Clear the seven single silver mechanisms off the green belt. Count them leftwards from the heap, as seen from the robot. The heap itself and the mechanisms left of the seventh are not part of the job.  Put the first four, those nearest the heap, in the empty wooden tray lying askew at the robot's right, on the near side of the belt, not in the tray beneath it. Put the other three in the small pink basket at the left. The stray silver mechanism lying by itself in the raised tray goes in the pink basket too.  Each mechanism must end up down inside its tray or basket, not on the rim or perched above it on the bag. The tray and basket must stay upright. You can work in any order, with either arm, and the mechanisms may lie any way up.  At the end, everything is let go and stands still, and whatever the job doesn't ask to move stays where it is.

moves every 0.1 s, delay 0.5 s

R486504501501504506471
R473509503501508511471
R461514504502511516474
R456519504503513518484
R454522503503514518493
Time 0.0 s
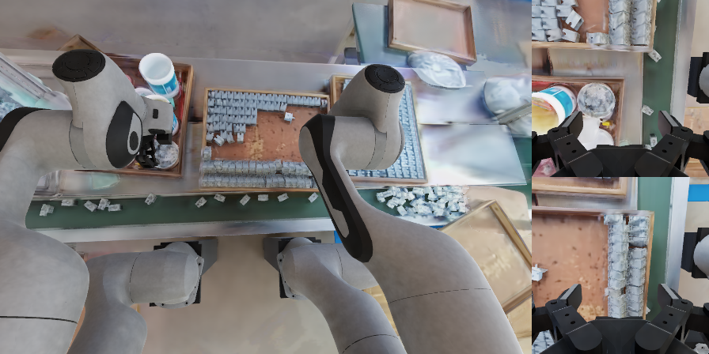C574 R559666310499600498503498400085e562581193 L443665307500600500504500400085e447581189

R455524503503515518500
R456524502503516518500
R457524501503517518500
R458524500502519518500
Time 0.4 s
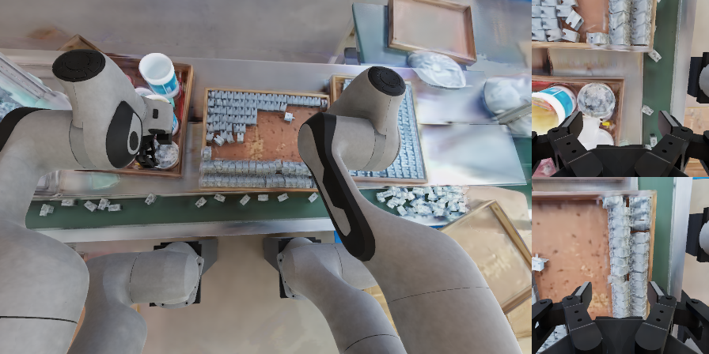C574 R552667311489599500497499400059e563581193 L443665307500600500504500400085e447581189

R459524500502519518500
R460523499501520517500
R462522498501520516500
R464521497499519514500
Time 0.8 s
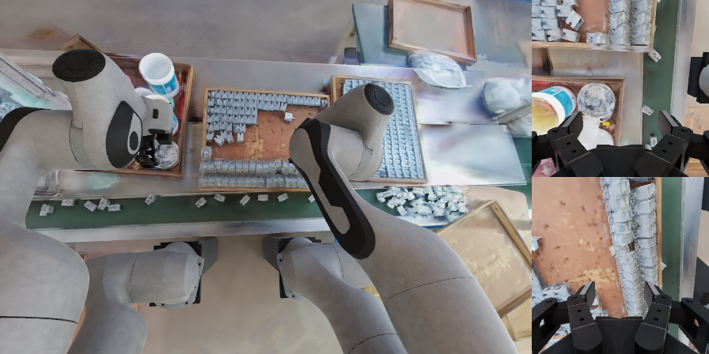C574 R539672312471596506483501401056e565581193 L443665307500600500504500400085e447581189

R466520497498519513500
R469518497497518511500
R470518497497517510500e504492520
R472517496496516508500e500491522
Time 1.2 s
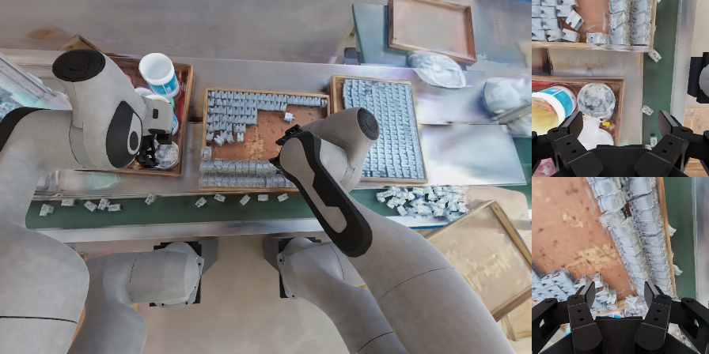C574 R526678313456589515465498406056e569581194 L443665307500600500504500400085e447581189

R474518496496515506500
R476517495496515505500
R477517494496515504500
R479517491496515503500
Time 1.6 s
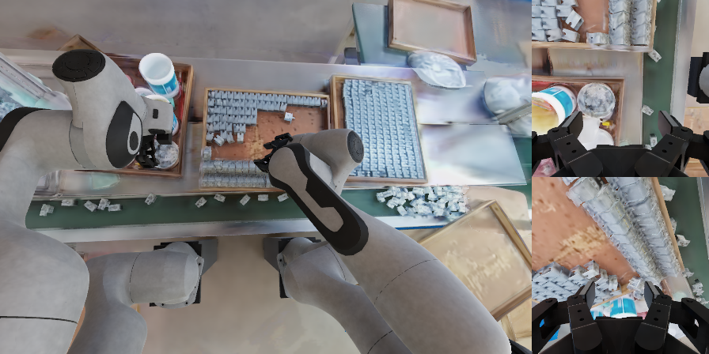C574 R516682312447581523450491414056e574580196 L443665307500600500504500400085e447581189

R481516490496515503500
R484515488497514502500
R486513488497514501500
R489511487498514500500
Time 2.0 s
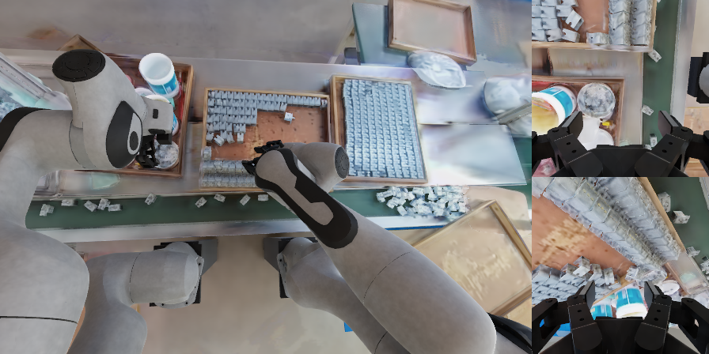C574 R507685310443577529438483423056e575579201 L443665307500600500504500400085e447581189

R490510486498514499500
R493509483499514498500
R495509480498514497500
R498511475497515496500
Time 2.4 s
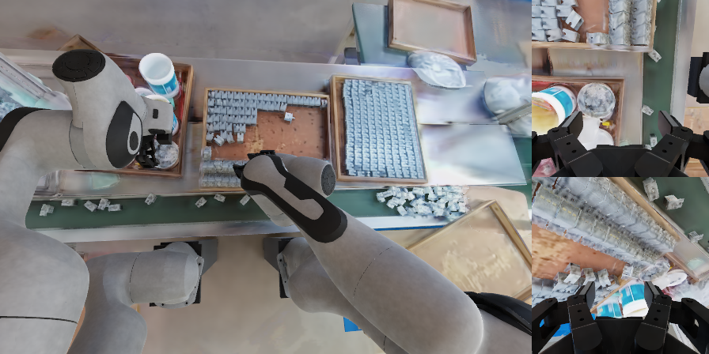C574 R501688306444575535428477434056e576577206 L443665307500600500504500400085e447581189

R500512472496515495500
R501516466494516494500
R502518462492517493500
R503524460489517491500
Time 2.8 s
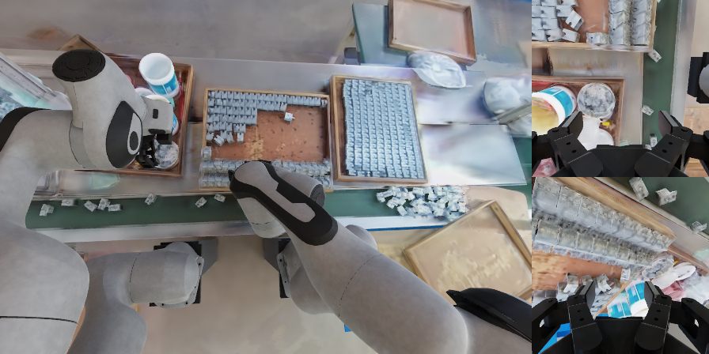C574 R499690301448574542420474446056e574577206 L443665307500600500504500400085e447581189

R504529461487517490500
R507536467485517488500
R510541474483518486500
R512547482482518484500
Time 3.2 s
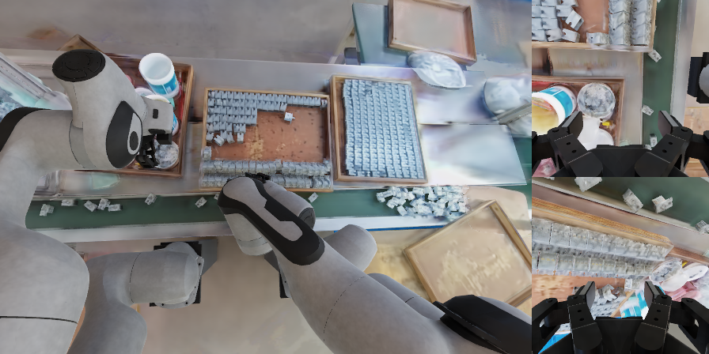C574 R499692294455576546413475457056e571577203 L443665307500600500504500400085e447581189

R512550488481517482500e427495570
R510551494482515482500
R508548499483512484500
R505543501485509485500
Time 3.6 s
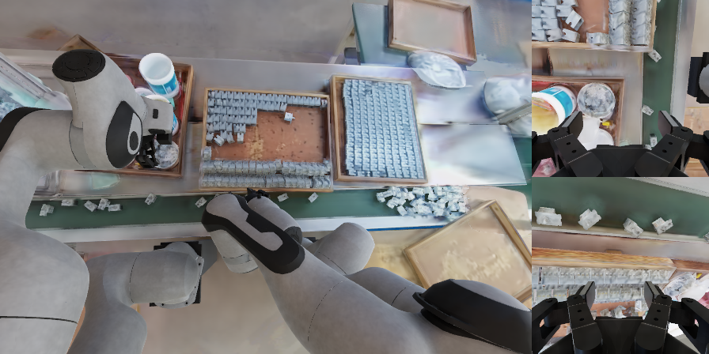C574 R501698282469584544406478475056e567575209 L443665307500600500504500400085e447581189

R503531501489506489500
R501525502492503490500
R500521503494501491500
R500518504496499491500
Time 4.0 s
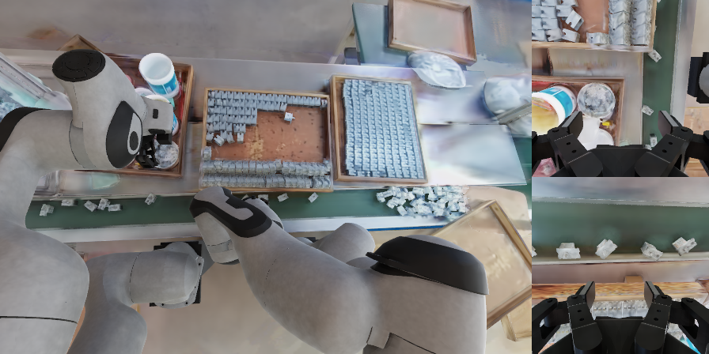C574 R504709279486593535401488491056e552573223 L443665307500600500504500400085e447581189

R500517505497499492500
R501516505497499492500
R501516504497500493500
R501516504497500493500
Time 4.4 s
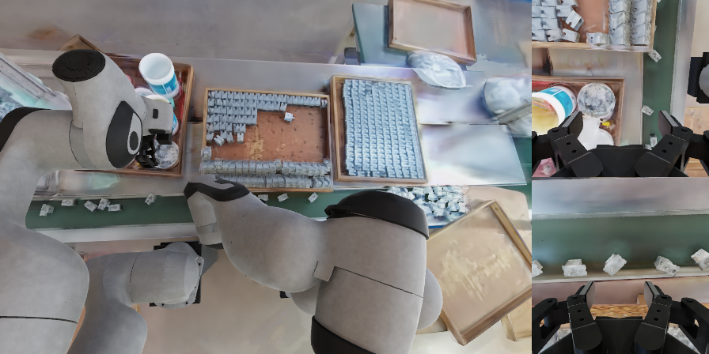C574 R504718279496597526400496498056e541575236 L443665307500600500504500400085e447581189

R501515504498500494500
R501512504498500494500
R501509503499500495500
R501506502499500496500
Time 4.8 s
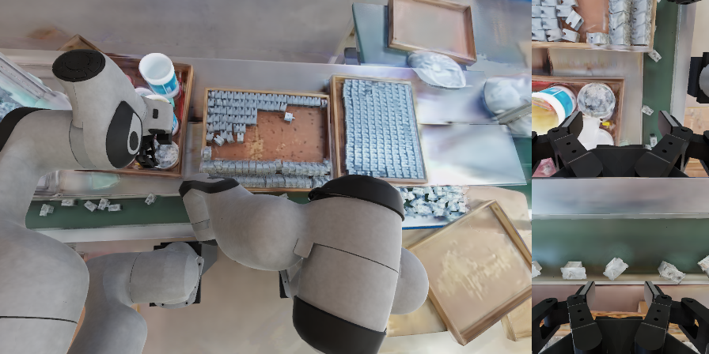C574 R504721279500597523400501496056e536577241 L443665307500600500504500400085e447581189

R501504502500500497500
R502503502500500497500
R502503503500500497500
R502503502
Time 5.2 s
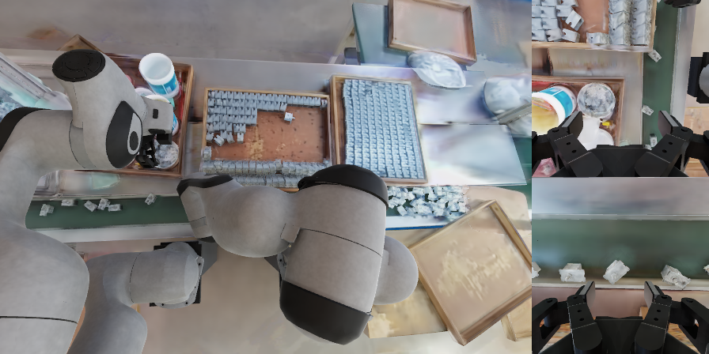C574 R504724280503598522400504495056e533579245 L443665307500600500504500400085e447581189

R501504501
R500503500
hold
hold
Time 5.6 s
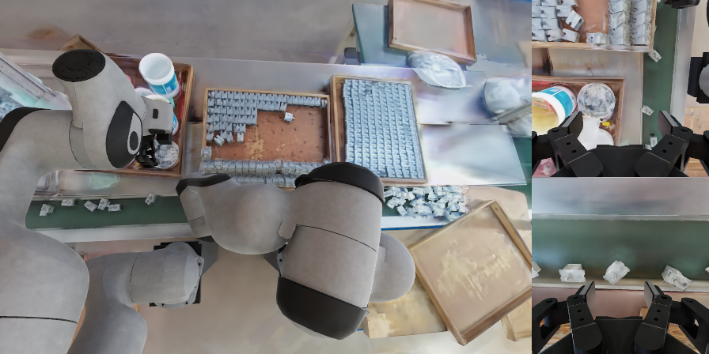C574 R504725280504598521400505495056e532579246 L443665307500600500504500400085e447581189

hold
hold
hold
hold
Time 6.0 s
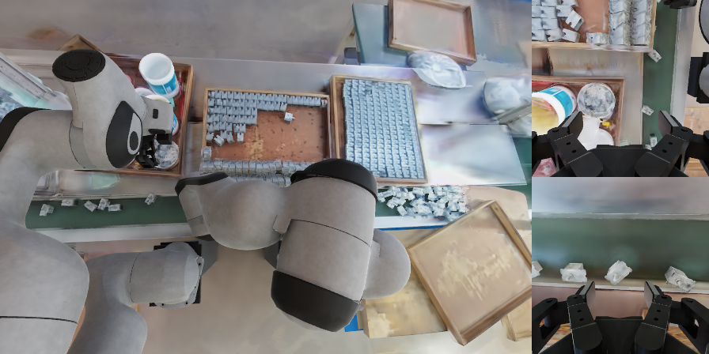C574 R504726280506598521400507495056e531580248 L443665307500600500504500400085e447581189

hold
hold
hold
hold
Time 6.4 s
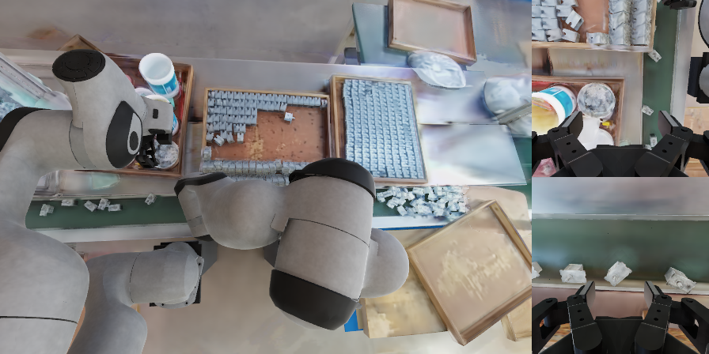C574 R504726280506598521400507495056e530581248 L443665307500600500504500400085e447581189

R502507503502502502472
R504515506503504503472
R505521504502504504476
R506524498501504503485
R508523495499503502494
R508520495
R507518495
R507516497
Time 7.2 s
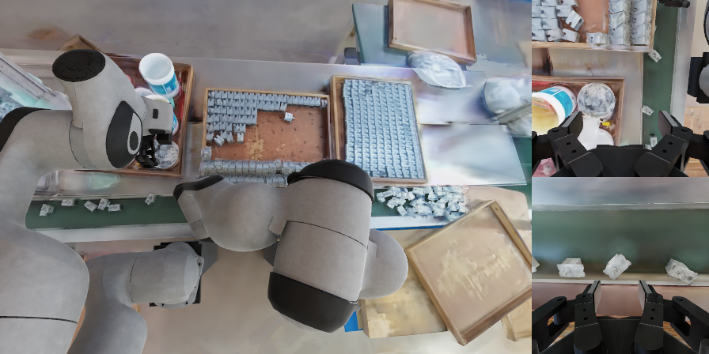C574 R504727284505597524400506498039e529581247 L443665307500600500504500400085e447581189

R506514496497500500500
R507514496497500500500
R507514496497500500500
R507512495497501499500
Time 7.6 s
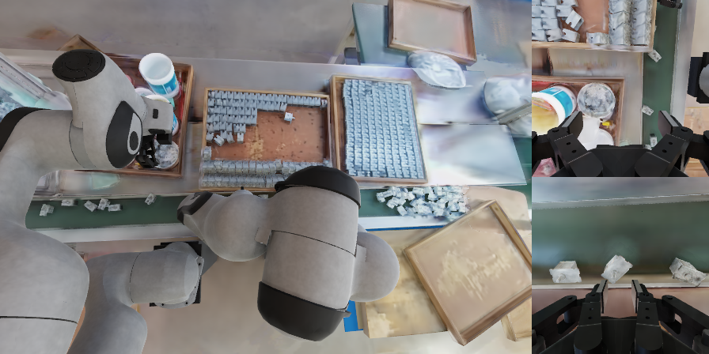C574 R504731285504596527400504500028e526582245 L443665307500600500504500400085e447581189

R507510493497501499500e493503495
R506508493497501499500e494502496
R504507493497501500500
R504507492497501500500
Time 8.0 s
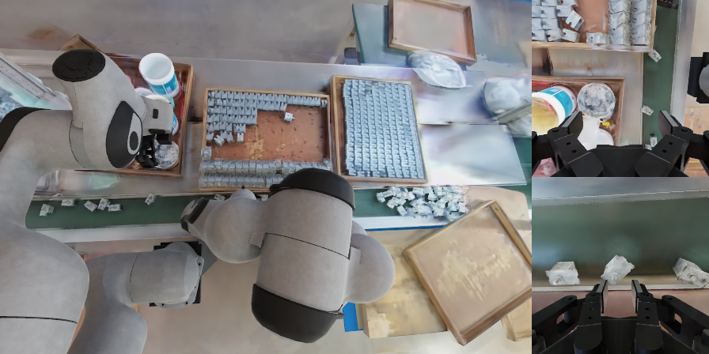C574 R505734286503596527400503500028e524583244 L443665307500600500504500400085e447581189

R504507492497501500500
R505506494
R504504496
R502502498
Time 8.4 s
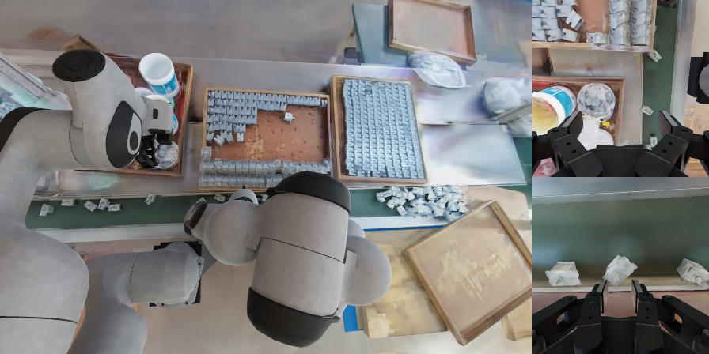C574 R506735286503596527400504500028e523583243 L443665307500600500504500400085e447581189

hold
R499500500500500500472
R499500500500500500472
R499500500500500500475
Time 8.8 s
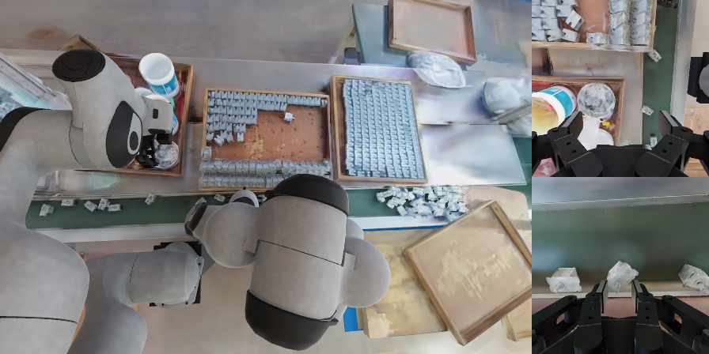C574 R506736285504597525400504501028e522583242 L443665307500600500504500400085e447581189

R499500501500500500485
R499500500500500500493
R499500500500500500494
R499500500500500500494
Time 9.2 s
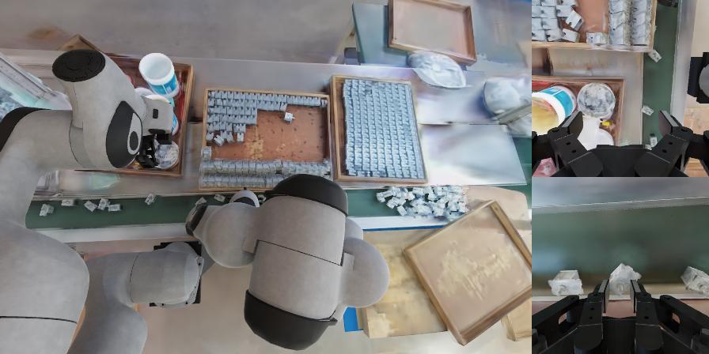C574 R507737284504597524400504501020e522583242 L443665307500600500504500400085e447581189

hold
hold
hold
hold
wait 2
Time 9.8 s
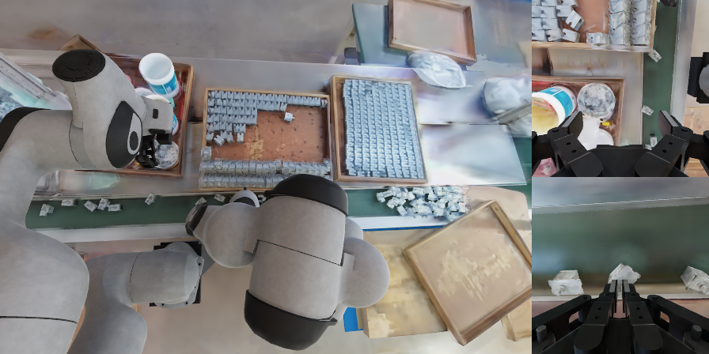C574 R507737284504597524400504501006e522583242 L443665307500600500504500400085e447581189

hold
hold
hold
hold
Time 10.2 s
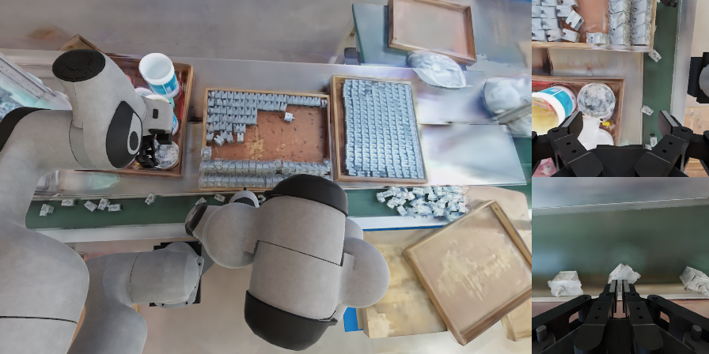C574 R506737284504597524400504501006e522583242 L443665307500600500504500400085e447581189

hold
hold
R500489498
R500478495
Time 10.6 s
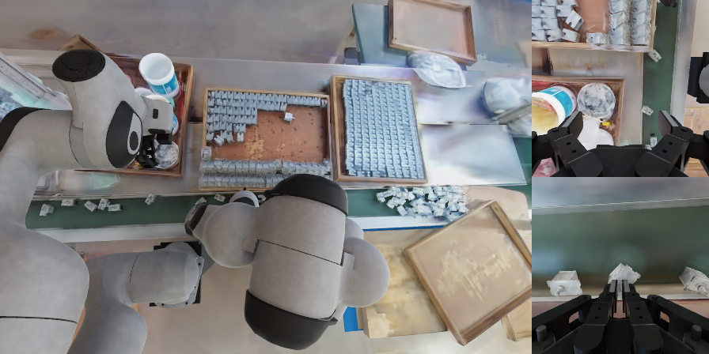C574 R506737284504597524400504501006e522583243 L443665307500600500504500400085e447581189

R498468495
R495460498
R507460496501505502494
R520464492502510502494
R528470489502512501494
R537476488502514500494
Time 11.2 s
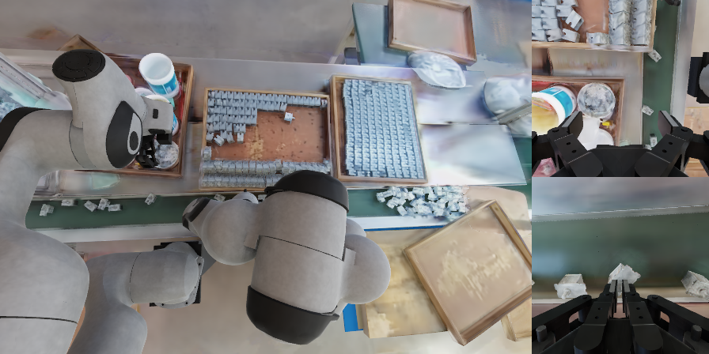C574 R507736282505597523400505501006e522583244 L443665307500600500504500400085e447581189

R545480488502516499494
R544483491502515499494
R547485494502516498494
R550486496502517498494
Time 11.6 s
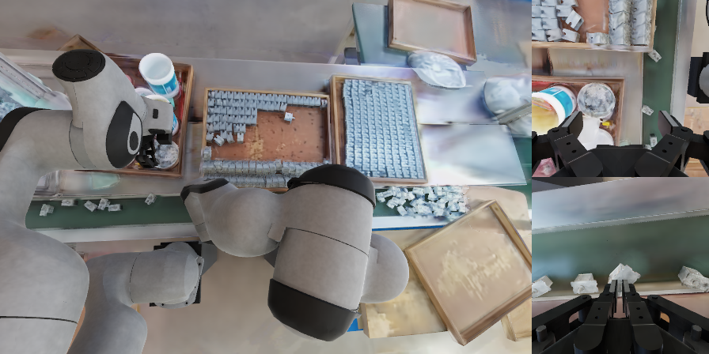C574 R510727278508598521401506509006e530580245 L443665307500600500504500400085e447581189

R546487498502516498494
R549488499502517498494
R550489499502517497494
R546489499501516498494
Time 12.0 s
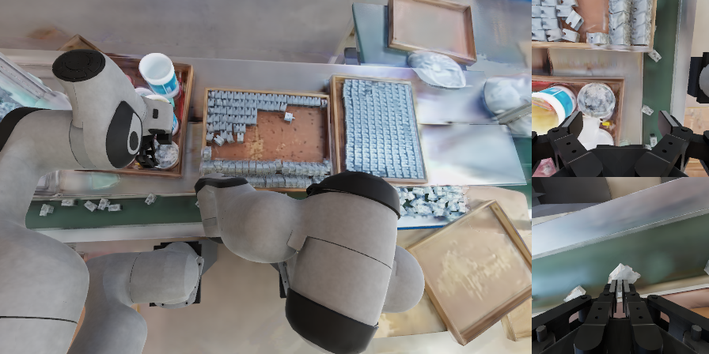C574 R520724274513598518403509525006e536577242 L443665307500600500504500400085e447581189

R548490498501517498494
R550490497501518498494
R546490497501516498494
R547490495501517498494
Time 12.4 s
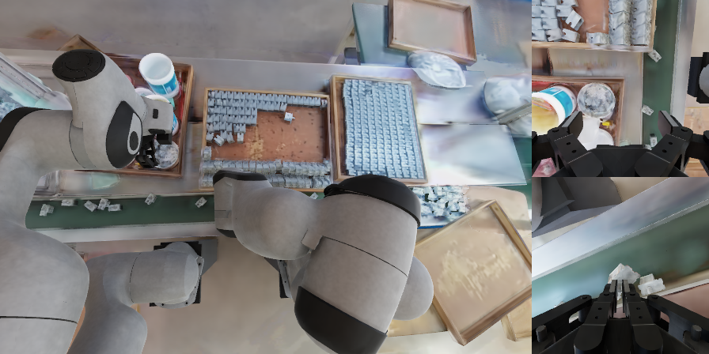C574 R533723272520597514409513540006e540576241 L443665307500600500504500400085e447581189

R549490494501519498494
R542490494501517499494
R544490494502518500494
R546489494502520501494
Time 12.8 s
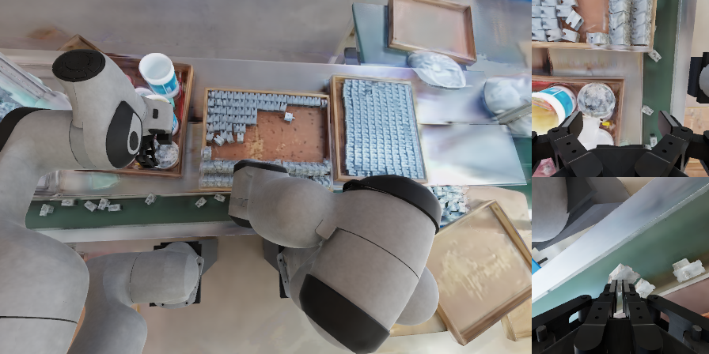C574 R545722271525596509418517555006e543575242 L443665307500600500504500400085e447581189

R539490495503516501494
R542489497504517503494
R545488499505518504494
R538489500505514503494
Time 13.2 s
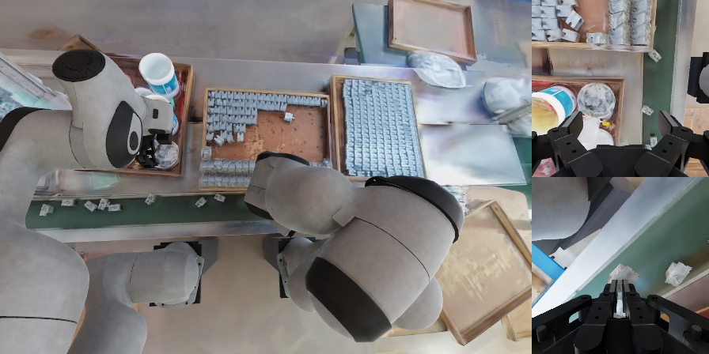C574 R558721269529596502430520569006e547575243 L443665307500600500504500400085e447581189

R541488501507515504494
R543488501509515504494
R538489501509513503494
R541489501510512503494
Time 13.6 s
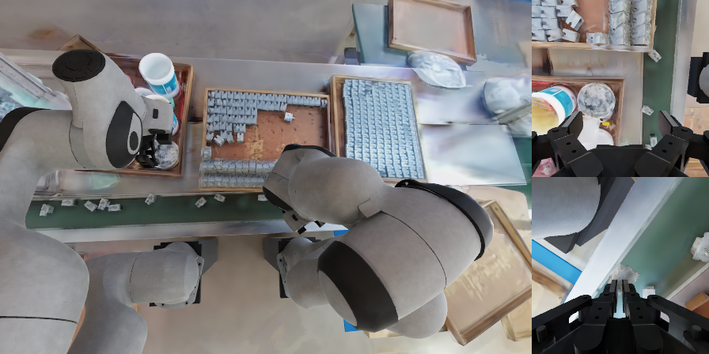C574 R569719268529596496445520581006e553574243 L443665307500600500504500400085e447581189

R542489501512512503494
R539491501512511503494
R541491501513510503494e510500458
R541492502514509502494e506501460
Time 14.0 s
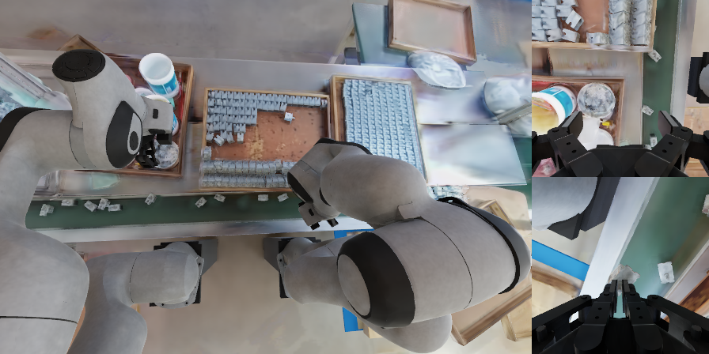C574 R580717269526597496459515590006e560573239 L443665307500600500504500400085e447581189

R544492504515508501494
R547492505515507499494
R547492505515506498494
R546493505515506498494
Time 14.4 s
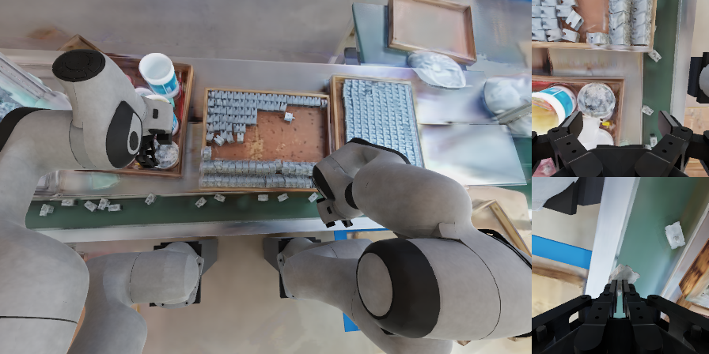C574 R592714270525597498470509595006e566573233 L443665307500600500504500400085e447581189

R546494503515505497494
R546495502514504496494e494501484
R546496501514503496494e494500489
R546496500513502496494
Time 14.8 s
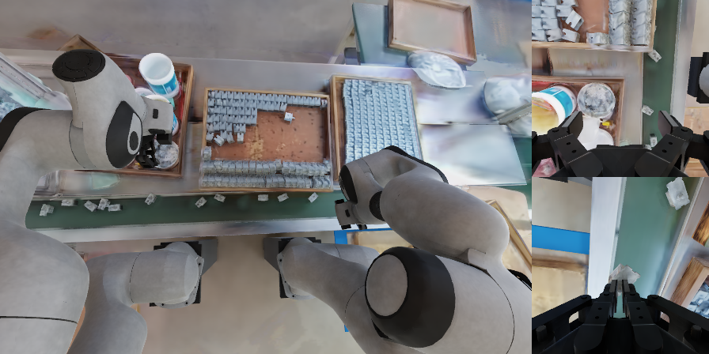C574 R607712270525597506481498598006e567573226 L443665307500600500504500400085e447581189

R546497500512501495494
R546498499511501495494
R546501497510501495494
R546503496509500495494
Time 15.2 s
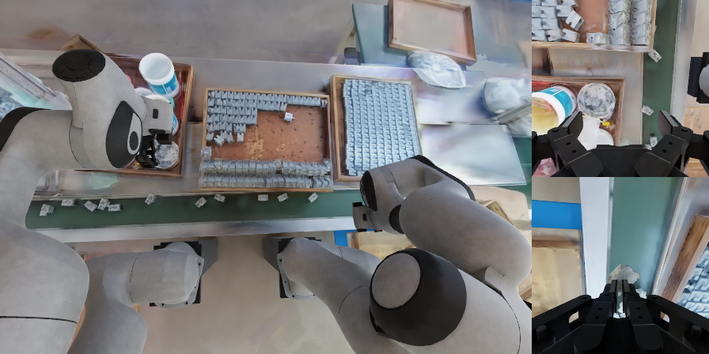C574 R622711269529594515488488598006e567573222 L443665307500600500504500400085e447581189

R546504496508499495494
R547505495507498496494
R547505494506498496494
R546506494505497496494
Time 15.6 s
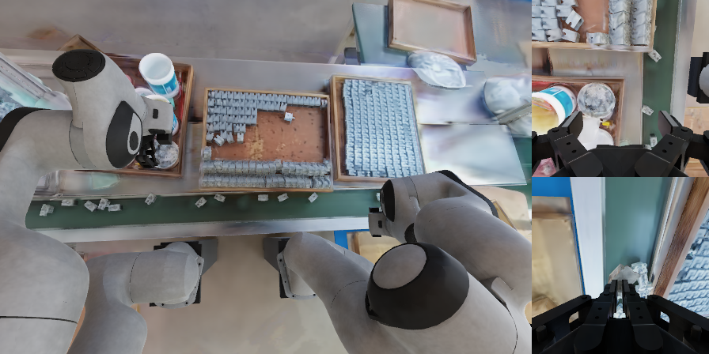C574 R636709268535590525490477597006e566573222 L443665307500600500504500400085e447581189

R546506492505497497494
R546507490504496497494
R545507489503496498494
R544508488502496499494
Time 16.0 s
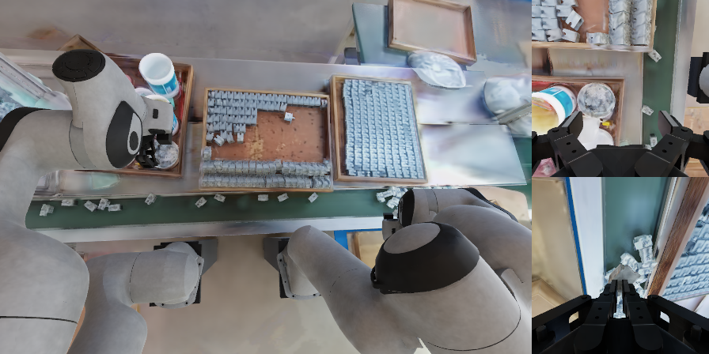C574 R651709265540586531489471595006e568573227 L443665307500600500504500400085e447581189

R544508487501496500494
R543508488501496501494
R542508486499496502494
R541507485498496503494
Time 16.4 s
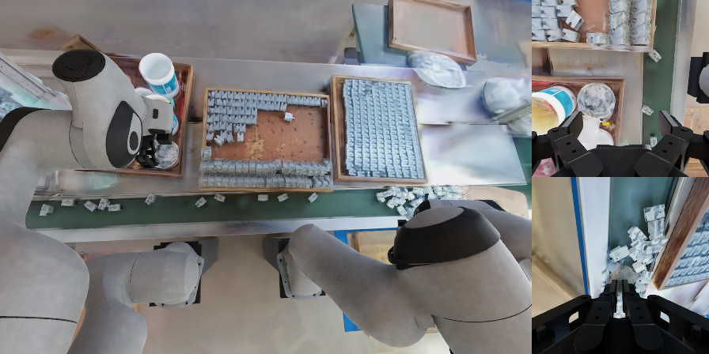C574 R665709261544583535486468594006e574574231 L443665307500600500504500400085e447581189

R540507485497497503494
R540506484496497504494
R541506483494498505494
R540505483494498505494
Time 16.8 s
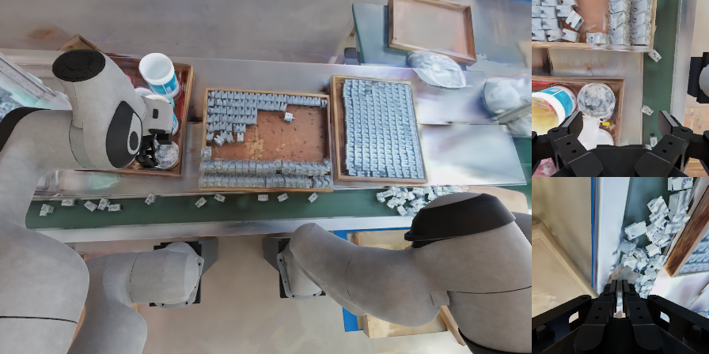C574 R679710255545582536481470593006e582576236 L443665307500600500504500400085e447581189

R541505483493498505494
R541505482492499506494
R541505482491499506494
R541505481491499507494
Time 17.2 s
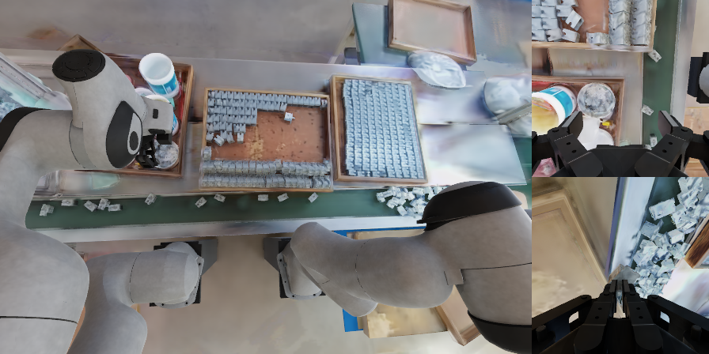C574 R691711248543584532478475594006e589579241 L443665307500600500504500400085e447581189

R542506481490499508494
R541506480490499508494
R541511479488499512494
R539516479486498515494
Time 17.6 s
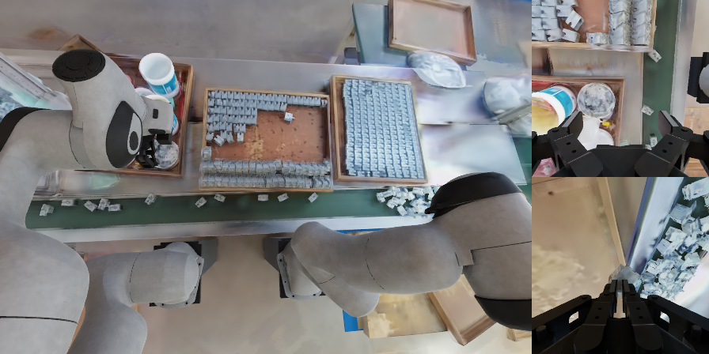C574 R704712241540588525476484596006e597583245 L443665307500600500504500400085e447581189

R532521483489499513494
R526525487493501509494
R515528492496502505494
R507527496498502504494
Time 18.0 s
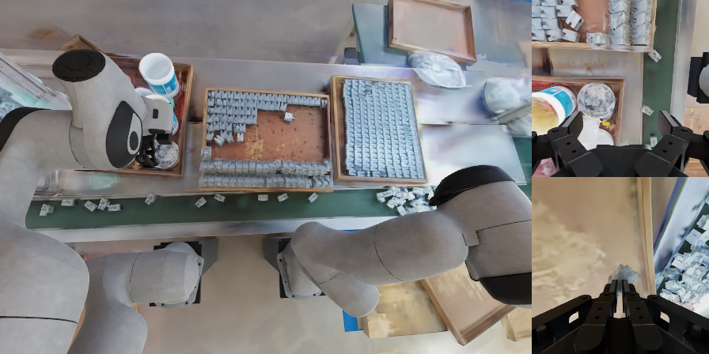C574 R716713235535592516474493596006e605589251 L443665307500600500504500400085e447581189

R503524501500502503494
R503519504502502501494
R504515505
R504512504
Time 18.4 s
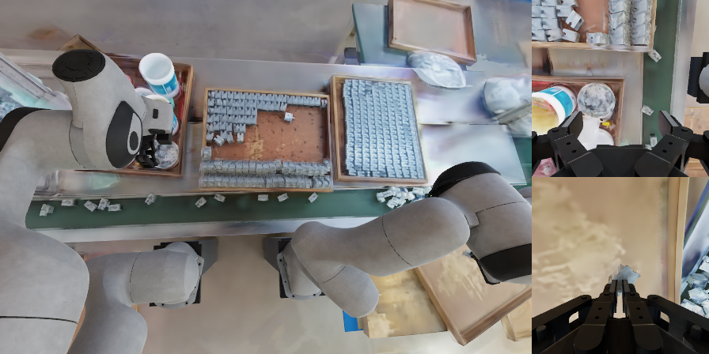C574 R725719229526596507471500596006e614599256 L443665307500600500504500400085e447581189

R504508503
R504506503
R505504503
R505502503
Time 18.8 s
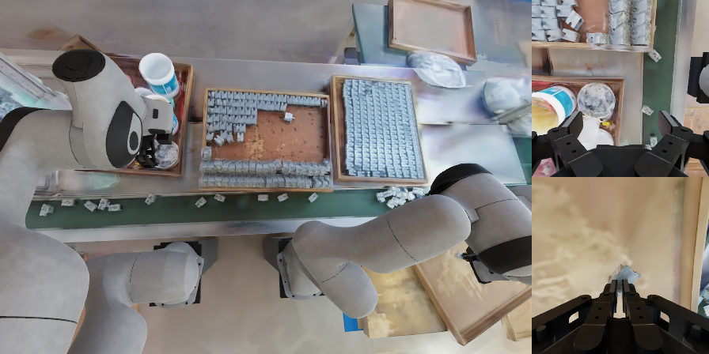C574 R725727228523597505472501596006e619604258 L443665307500600500504500400085e447581189

R505500503
R504498503
R504496503500501499514
R504495503500501499514
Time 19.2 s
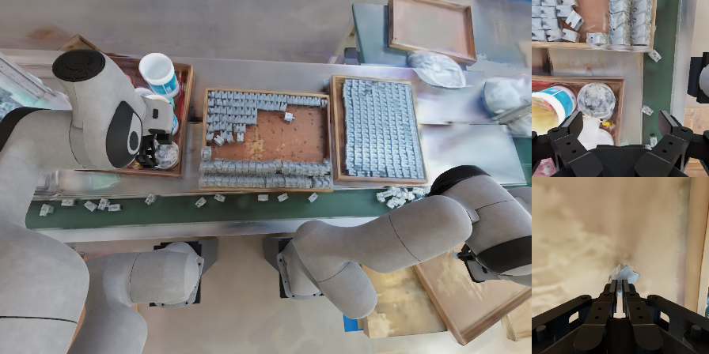C574 R725732228522597506472500596006e621607258 L443665307500600500504500400085e447581189

R504495504500501499513
R503495504
R503494503
R502495503
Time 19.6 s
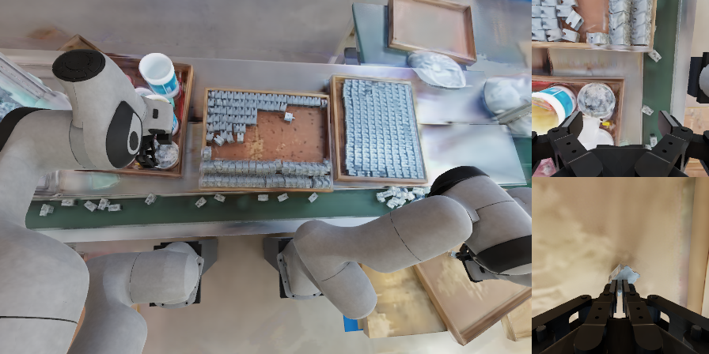C574 R725735228522597507472500596006e622609258 L443665307500600500504500400085e447581189

R501495503
R500496503
R499497502
R498497502
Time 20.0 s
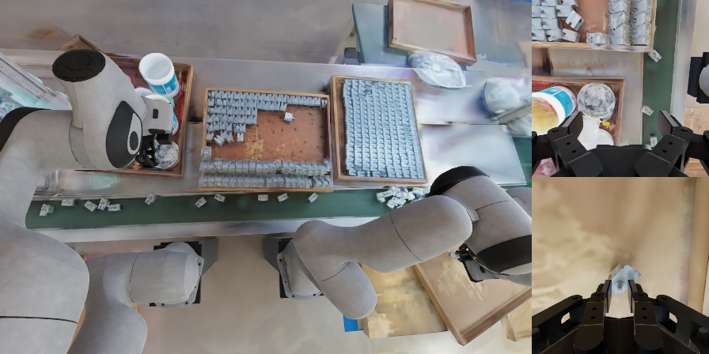C574 R726735228522597506472500596020e622609258 L443665307500600500504500400085e447581189

R498498501
R498483500
R498468499
R497449499500500501538
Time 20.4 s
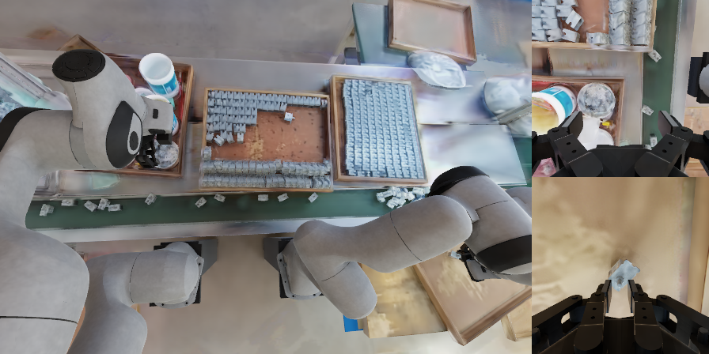C574 R727734229523597506472500596020e622609258 L443665307500600500504500400085e447581189

R493438500501499502538
R489452502502499502535
R486471502502499503526
R484491500502499504517
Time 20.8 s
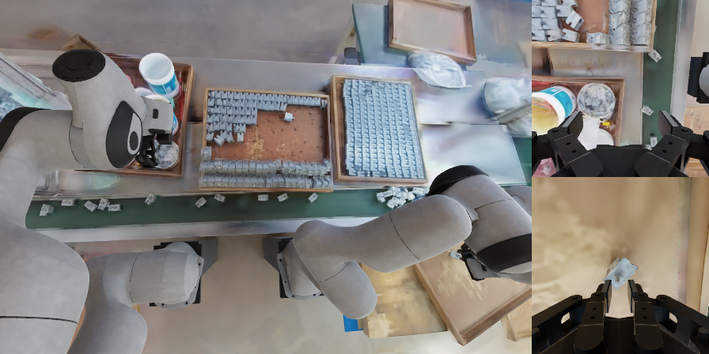C574 R727732229524597506473501596020e621608258 L443665307500600500504500400085e447581189

R485502499501499505509
R487505498500499504500
R489504498500499504500
R492502499
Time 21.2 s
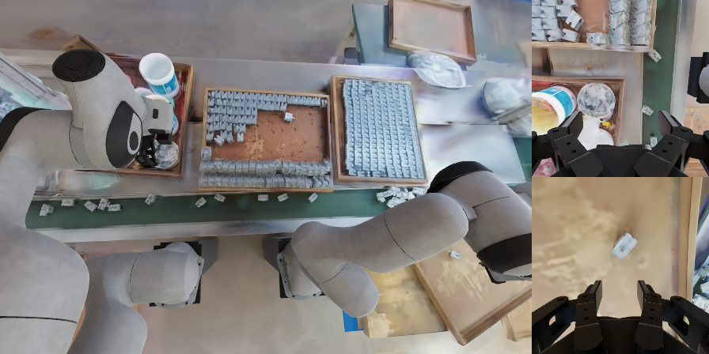C574 R730717229527596505474502596045e616602258 L443665307500600500504500400085e447581189

R495499500
R498497500
R499497501
R500498501
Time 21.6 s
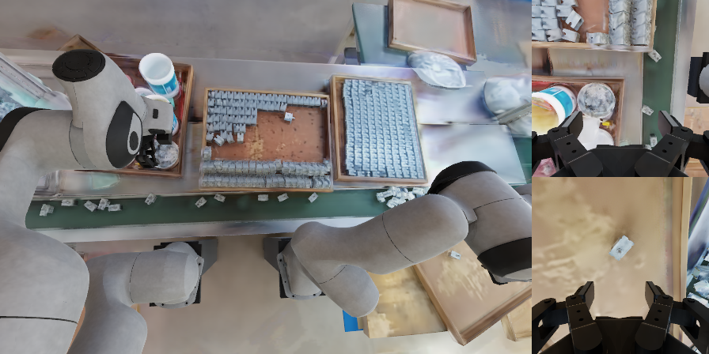C574 R728716229525597506473501596058e615600257 L443665307500600500504500400085e447581189

hold
hold
hold
hold
